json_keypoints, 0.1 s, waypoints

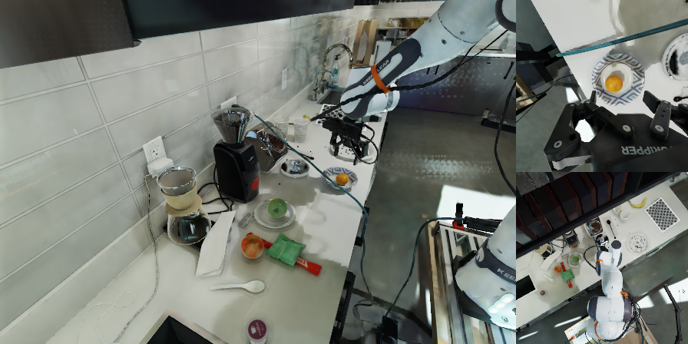R 429 -328 121, 1 2 -100, 90 -43 0, 87. Camera 348 574 640, 39 -74 -55, -90 -44 -3
{"arm": {"points": [428.1, -330.8, 240.9, 380.4, -304.7, 121.2, 477.3, -351.2, 120.7]}}

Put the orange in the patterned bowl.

{"arm": {"points": [403.0, -317.7, 296.5, 354.1, -294.0, 176.7, 451.4, -340.0, 176.3]}}
